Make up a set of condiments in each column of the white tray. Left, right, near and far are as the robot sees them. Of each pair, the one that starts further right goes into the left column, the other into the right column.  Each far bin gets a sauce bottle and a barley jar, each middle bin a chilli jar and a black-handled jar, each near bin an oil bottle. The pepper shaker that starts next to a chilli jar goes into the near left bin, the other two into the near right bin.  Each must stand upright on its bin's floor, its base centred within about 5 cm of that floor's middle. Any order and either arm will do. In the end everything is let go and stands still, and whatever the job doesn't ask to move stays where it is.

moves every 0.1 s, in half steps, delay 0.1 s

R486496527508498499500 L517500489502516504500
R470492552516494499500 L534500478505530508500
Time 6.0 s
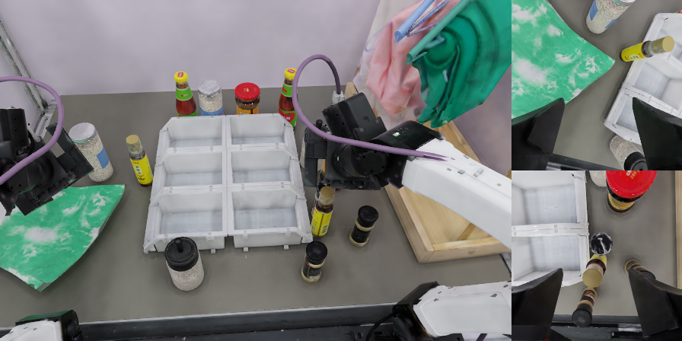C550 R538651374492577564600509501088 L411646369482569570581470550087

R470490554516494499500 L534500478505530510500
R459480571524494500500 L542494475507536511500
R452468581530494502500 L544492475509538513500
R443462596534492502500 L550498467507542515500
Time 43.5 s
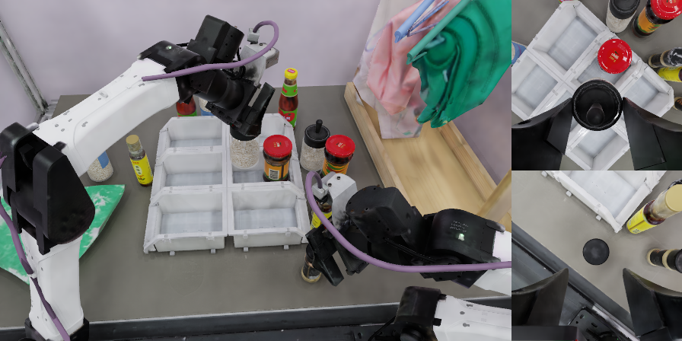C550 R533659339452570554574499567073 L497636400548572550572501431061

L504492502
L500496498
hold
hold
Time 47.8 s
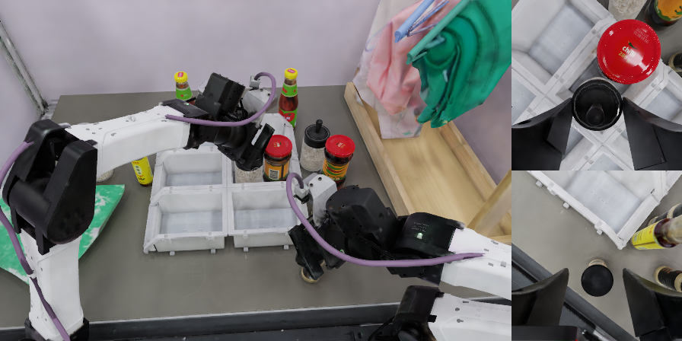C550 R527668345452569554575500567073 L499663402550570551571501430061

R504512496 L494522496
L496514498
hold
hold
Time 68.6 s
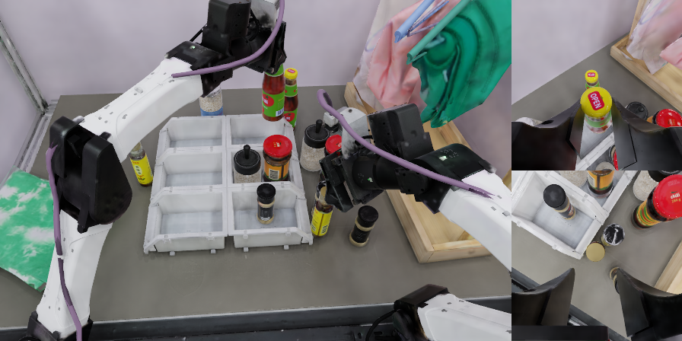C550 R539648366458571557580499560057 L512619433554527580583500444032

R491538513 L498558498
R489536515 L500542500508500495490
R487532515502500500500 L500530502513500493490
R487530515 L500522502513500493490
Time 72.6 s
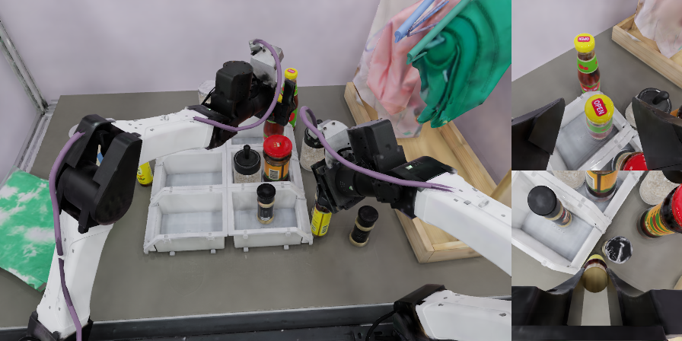C550 R535660371458571557580499560028 L514647433555522581583501444086

R513424483 L437480452494492504500
R515398483 L429464453498490500500
R509376491508500505490 L424466465502488498500
R503370490508500505490 L419482476500488500500
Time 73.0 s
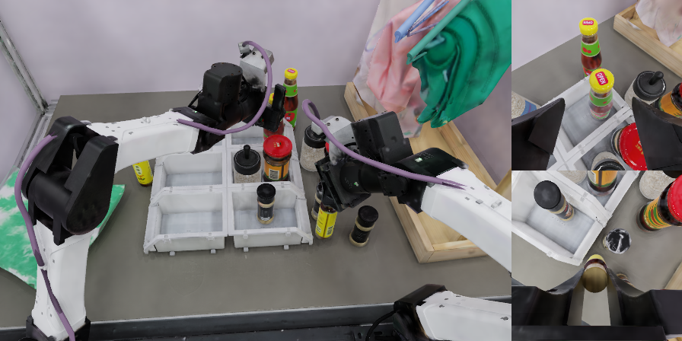C550 R536654368459573555580500560028 L506644425552526581584500446086

R503400490506500502490 L434500491500488500500
R489412489 L440504496500490500500
R475418488502500502490 L444502494500490500500
R466416492 L444498492500492498500
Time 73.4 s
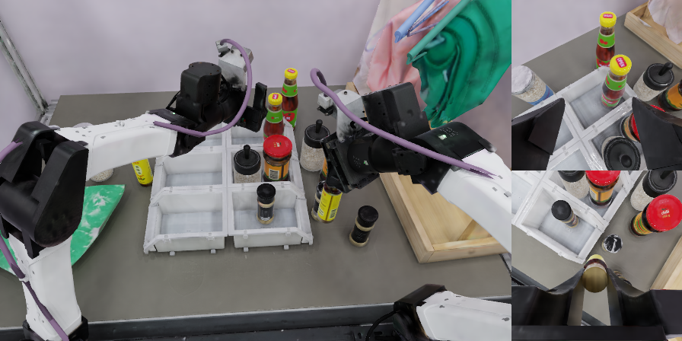C550 R535640367458571556580499560028 L496642421548527583587501450086

R454414497506502504490 L432486493502488498500
R448418498508504505490 L422484493504488498500
R440432498506502504490 L412490490502486498500
R438438502504504504490 L410494490502486498500
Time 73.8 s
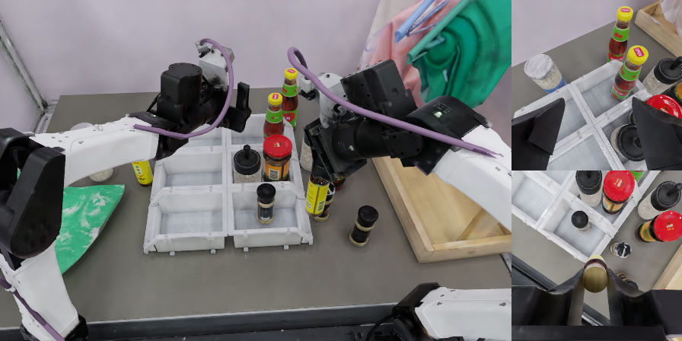C550 R526630366456571555577499563028 L486640419543527586589501455086

R437444506504504504490 L412494492502486498500
R435448508506504504490 L414496490502488500500
R433450507506504506490 L414498490502488500500
R431454509506504506490 L415500488500488500500
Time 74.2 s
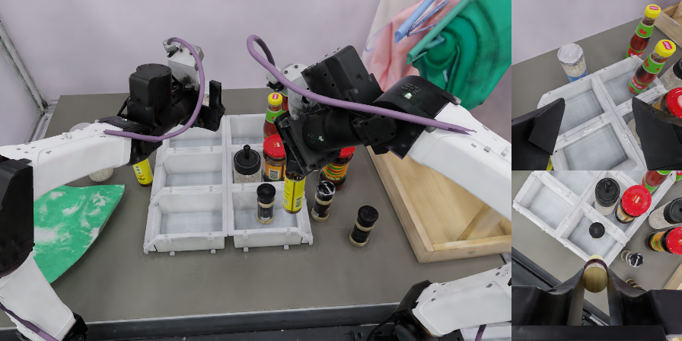C550 R515627365455573552576499566028 L471637417535526590593501463086

R431456513506504506490 L417502488500490500500
R429458515508504507490 L421506489498492500500
R429462515507502509490 L421510487498492502500
R429462515507502509490 L421514485496492502500
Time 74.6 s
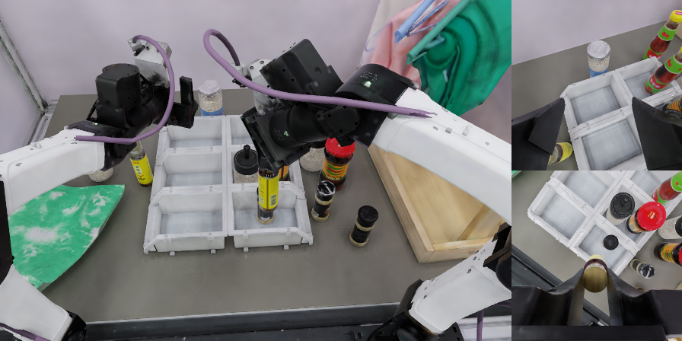C550 R503625365455573551574499567028 L457634416527524593596500472086

R427464517507502509490 L421518483496492504500
R424464521509502509490 L421518485494494504500
R424468521507502509490 L421522485494494504500
R424472521507502511490 L421524487494494504500
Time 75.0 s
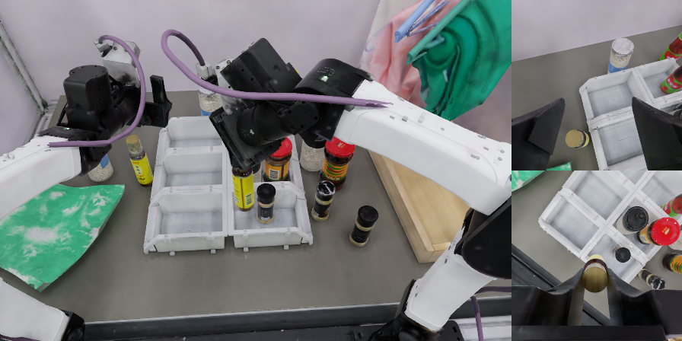C550 R491626366454574549573499569028 L443632414520523595598499480086

R424472523509502511490 L421530485494494504500
R424476523509502511490 L423532485494494506500
R422476525509502513490 L423534485496494506500
R420478527511502513490 L423536487496494506500
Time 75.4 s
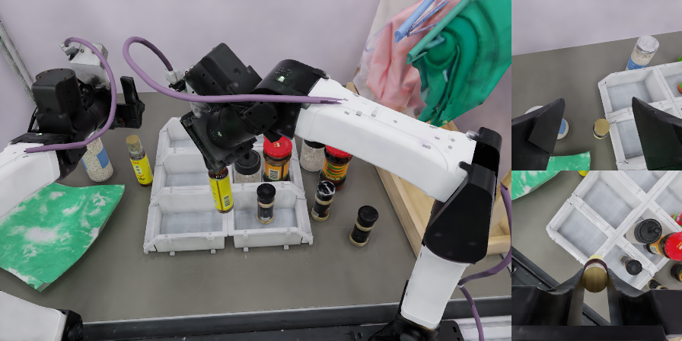C550 R480629367455576547571499570028 L429633411512524596599498488086

R420480529511502515490 L423542487496494506500
R420480529511500515490 L422544491498492504500
R424480527511500515490 L432546493500494504500
R432476525511502517490 L444540498502494504500
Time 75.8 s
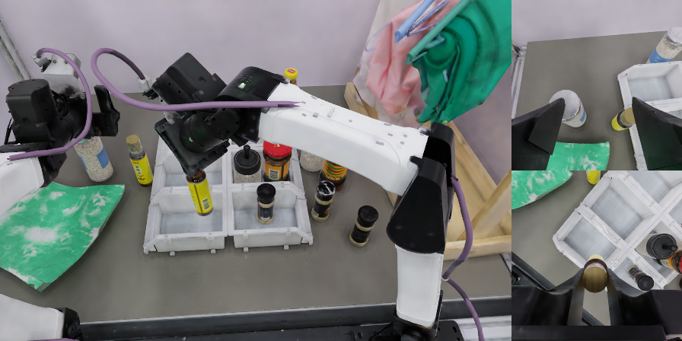C550 R469634369455576546570498571028 L415638408504527596600498497086

R442472524511502517490 L456532501506498506500
R458462521511502517490 L474522506506500506500
R462458521511502517490 L478524506504502506500
R465458520511502515490 L479526509502502506500
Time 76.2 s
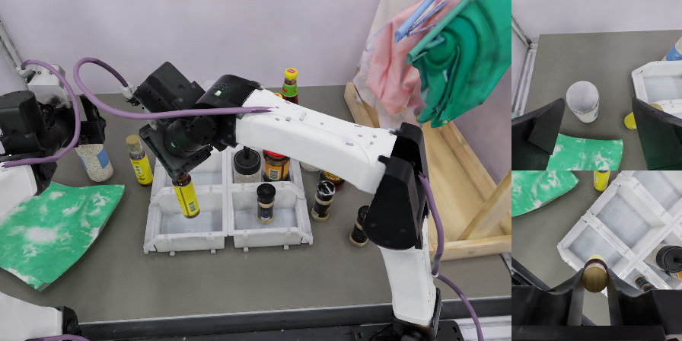C550 R463638370454576546569498572028 L408641407499526597600498502086

R465460520511502515490 L478530506
R467462518511502515490 L479536507500502504500
R471464516509502513490 L483540507
R473462518511502515490 L485538507498502504500
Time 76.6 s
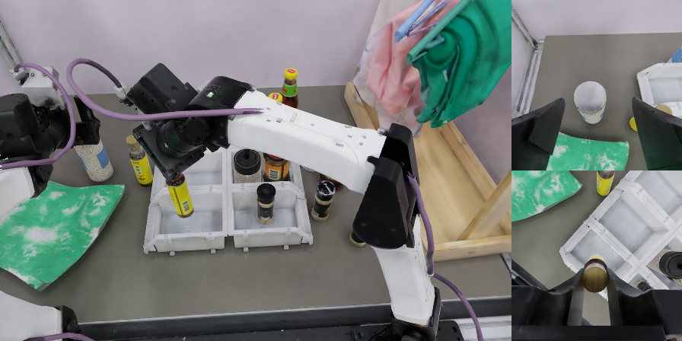C550 R459639371454576546569498572028 L404642407497525597600499504086

R471460518511502515490 L483536507
R473462516509502515490 L483536507498502504500
R477462516509502513490 L487534507
R479460517509504513490 L494532506
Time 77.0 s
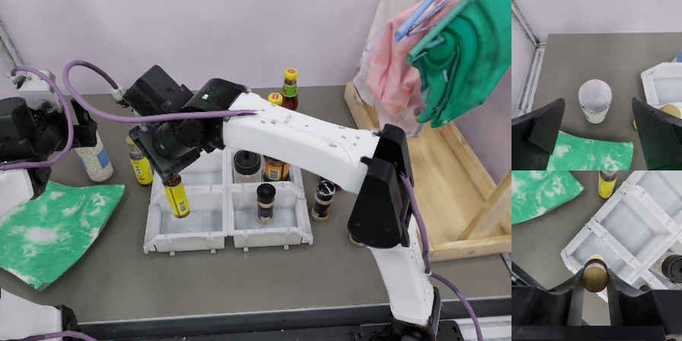C550 R458640371453575546569499573028 L402643406495525597600499505086

R483454515509504513490 L500528506498504504500
R485452513511504515490 L500526506498504504500
R487452513511502515490 L500526506498504504500
R489456513509502513490 L500526506498504504500
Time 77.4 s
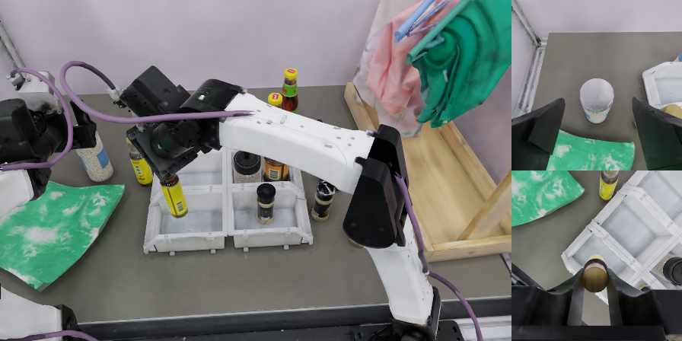C550 R456640371453575546569499572028 L402644406495525597600499505086

R491458511509502513490 L500524506
R493460510507502511490 L500516504
R495468508505502508490 L500502504
R500474504504500506490 L498496502
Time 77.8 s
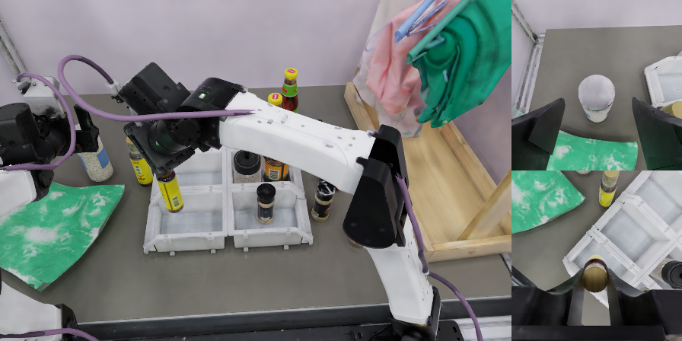C550 R455638373451572549570499572028 L402647407496526596600500504086

R502484502
R504490498
R504492498
R506494498
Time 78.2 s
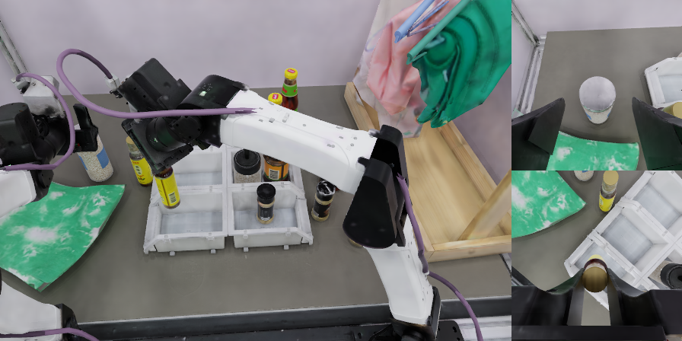C550 R454636373450571550570499572028 L402647407497525597600501503086

R506494498
R504496498
R504502498
R502510498
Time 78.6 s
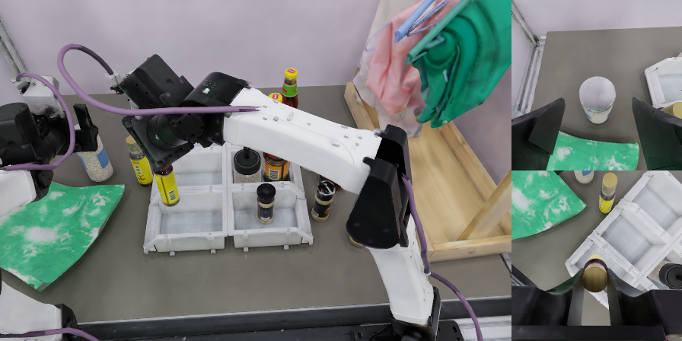C550 R455634373449570550570500572028 L402647407497525597600501503086

R502512500
R500514498
R500512498
R500510500
R500508500
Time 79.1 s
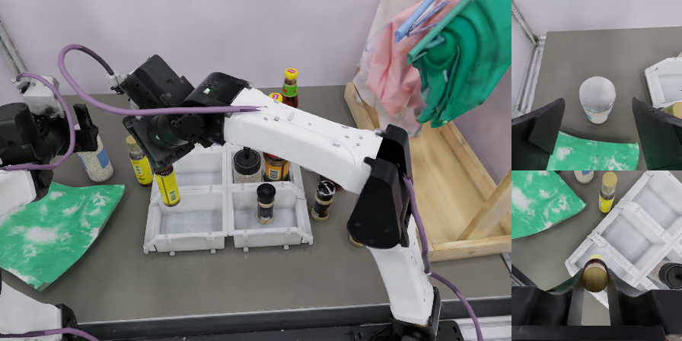C550 R455634373449570550570500572028 L402647407497525597600501503086

R500506500
R500506500
R500506500
hold
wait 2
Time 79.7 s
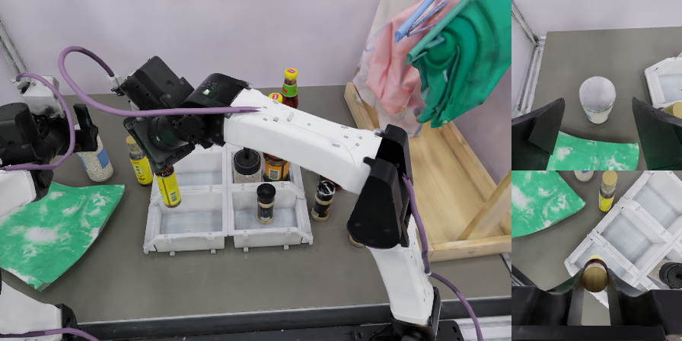C550 R455635373449570550570500572028 L402647407497525597600501503086

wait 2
R496528500 L499514508
R496554500500500498490 L499528516
R496576500 L498542524
R496570502 L500540528
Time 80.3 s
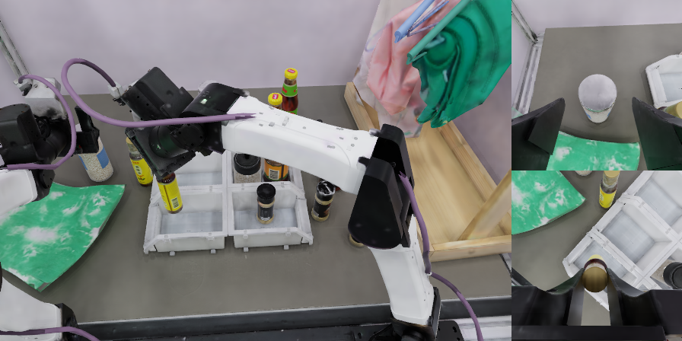C550 R455642372451573548570499572028 L401650408497528596600500503086

R492532505503502508490 L500520522508500503500
R487510507505502512490 L503510520510500503500
R485496509507502515490 L501506516510498503500
R487500507507502515490 L501510516510498503500
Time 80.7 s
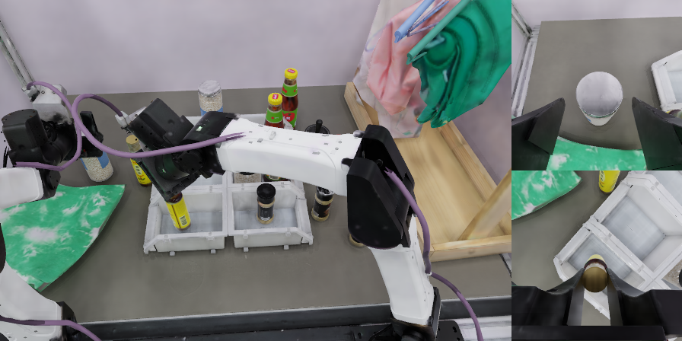C550 R456654372453575547569498572028 L401656411497529596600500503086

R492506505505500510490 L503514512506498502500
R494498506503500508490 L503508508506500500500
R494492506504500506490 L505504508506500500500
R494490506504502506490 L505504508506500500500
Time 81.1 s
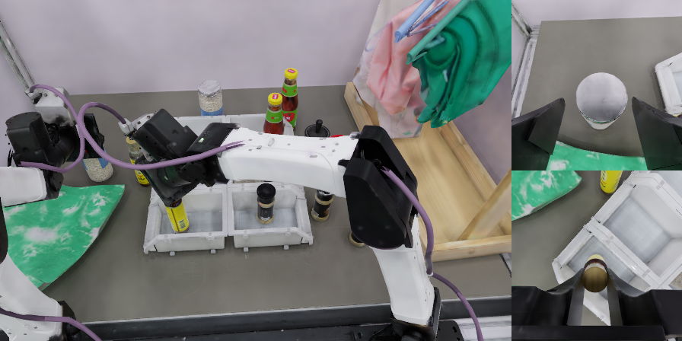C550 R455658372452573548569499572028 L400659413496528596600500504086

R496498504504500506490 L507508509
R500506502 L507512509
R500508502 L507510509
R498498502 L507506509
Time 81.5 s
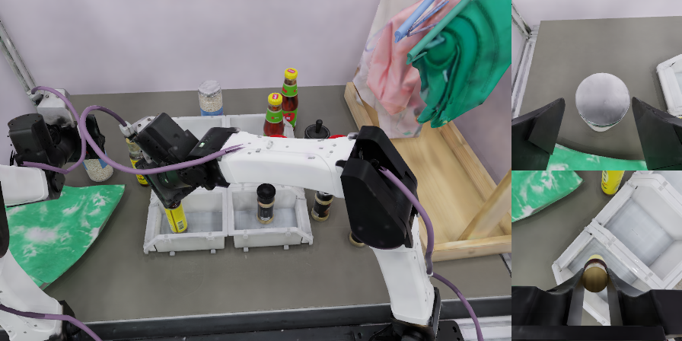C550 R455660372450572549569499572028 L400660414496528596600500504086

L508502507
L508498505506500500500
R504498498 L508496505506500500500
R504498498 L508496503
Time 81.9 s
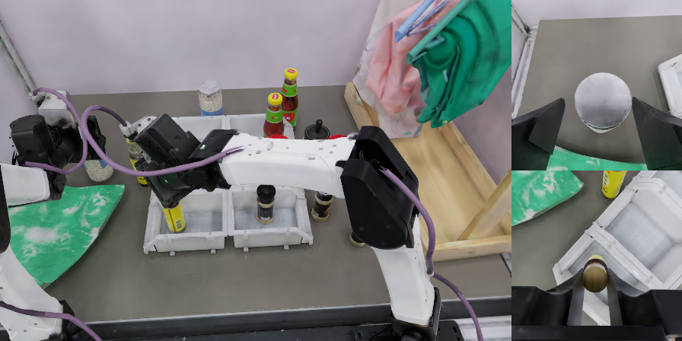C550 R454660373449570549569500572028 L400661414496527596600500504086

R504498498 L508498503
R504500498 L506500500
R504498498
hold
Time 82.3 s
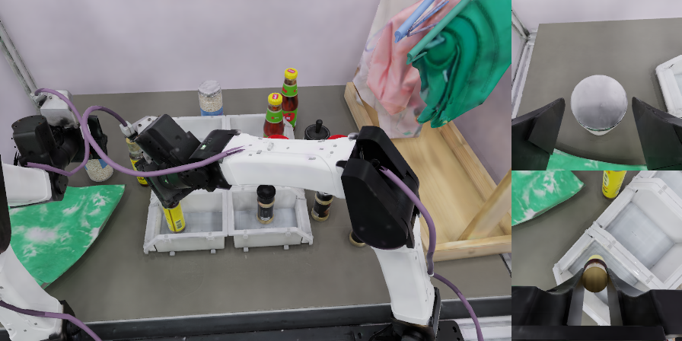C550 R454660372449570549569500572028 L401661415497525597600501503086

hold
hold
hold
hold
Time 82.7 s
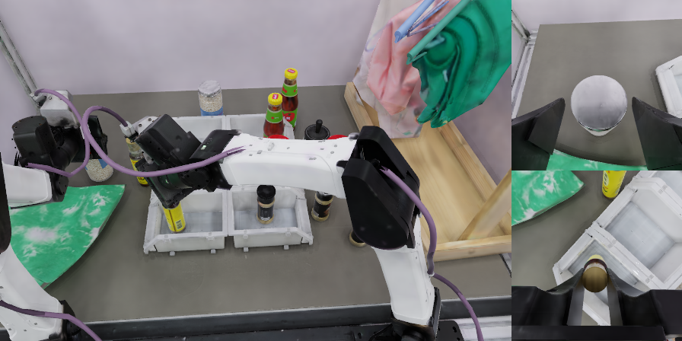C550 R454660372449570549569500572028 L401661415497525597600501503086

R502500500500502498540 L502502500500500500460
R502500500500502498540 L502502500500500500460
R502500500500502498540 L502502500500500500460
R502504502500502498511 L498502500498500500460
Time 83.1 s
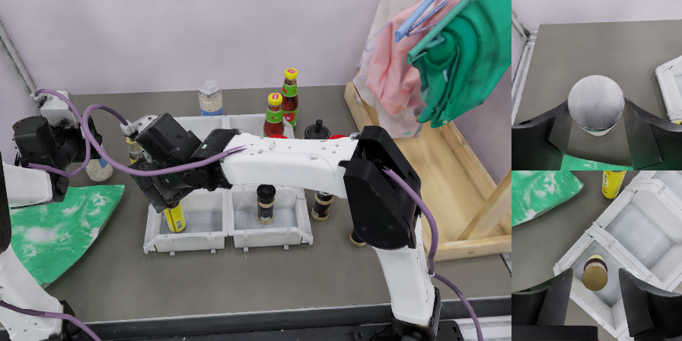C550 R454658372448570550569500572064 L401661415496525597600500504059

R502510502498502496507 L498502500498500500460
R502512502498502496505 L498502500498500500460
R502512502
R500510502
